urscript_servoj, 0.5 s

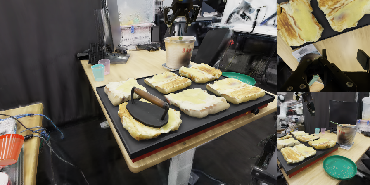R joints 22 9 -27 -115 -6 136 36, 633 -71 282, 21 -17 -96, 61 79 -1, 62. Camera 205 528 382, 66 -57 -48, -66 -75 -2
servoj([0.3791, 0.1505, -0.4637, -2.0146, -0.1121, 2.3753, 0.6238])
rq_move(75)

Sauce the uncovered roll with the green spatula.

servoj([0.1419, 0.5246, -0.4806, -1.5004, 0.1219, 2.1532, 0.6020])
rq_move(76)
